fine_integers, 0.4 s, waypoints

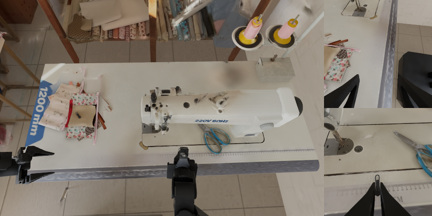R 565 -295 53, 78 -5 -62, -5 -100 1, 8. L 528 156 118, 15 -77 -62, -98 -19 0, 61. Base. Camera 425 -200 827, 40 -3 -92, -2 -100 3
56454,-29485,5283,27980,-613,13499,818,52832,15590,11772,18649,-15400,9063,6085,0,0,0

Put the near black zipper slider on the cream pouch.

57927,-14579,5925,29017,3255,14135,0,52840,15586,11779,18646,-15397,9074,6218,0,0,-4
